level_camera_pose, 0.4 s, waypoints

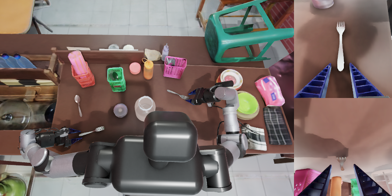R 290 1110 440, -48 85 22, -43 -1 -90, 51. L -422 1132 189, 78 57 25, 31 0 -95, 43. Camera 1144, 1 93 37, 100 -1 0
R572777360452585522457499410051 L394783297578557525531500405043

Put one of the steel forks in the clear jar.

R572777360452585523457499410052 L394784297578557525531500405043
